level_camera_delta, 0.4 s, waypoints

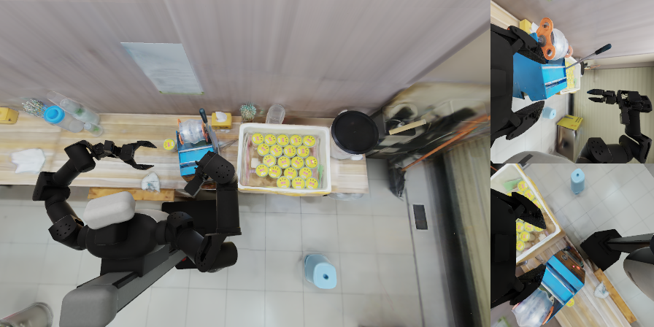R -155 943 157, -5 100 1, -80 -4 60, 92. L -472 988 260, 95 31 -5, -6 0 -100, 92. Camera 1456, -1 98 22, 100 1 0

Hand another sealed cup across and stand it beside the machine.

R620670603501554501501 L500500500500500500501
